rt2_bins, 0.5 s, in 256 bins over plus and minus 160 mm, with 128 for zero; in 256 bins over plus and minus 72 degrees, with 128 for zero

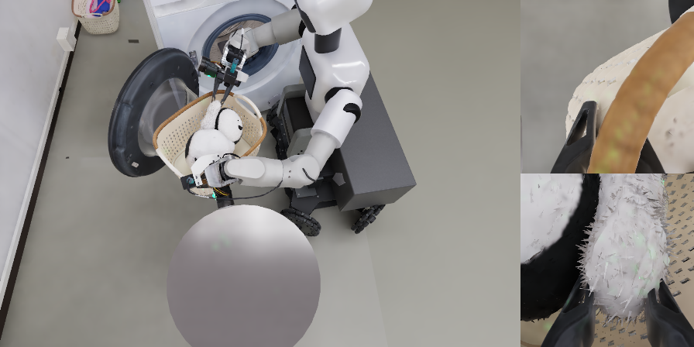R 327 45 693, 50 64 -58, 86 -32 39, 19. L 414 264 653, 57 -22 -79, 11 -94 34, 10. Camera 360 616 1438, -13 -40 -91, -97 23 4

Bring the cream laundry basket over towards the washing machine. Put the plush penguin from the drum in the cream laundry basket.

0 129 129 126 128 127 128 0 128 128 128 128 128 128 255
